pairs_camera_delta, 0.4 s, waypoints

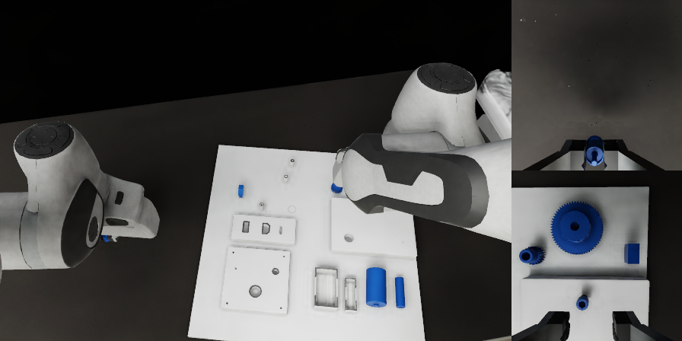R 228 41 786, -2 55 83, 100 7 -2, 31. L -263 112 786, -2 54 84, 100 7 -2, 12. Camera 765, 0 -53 -85

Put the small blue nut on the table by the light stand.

R: position x=-12 y=+4 z=-1 rotation rx=+1.2 ry=+1.4 rz=-0.1 grip=+1 | L: position x=+0 y=+13 z=+22 rotation rx=-0.4 ry=+1.7 rz=+0.1 grip=-12
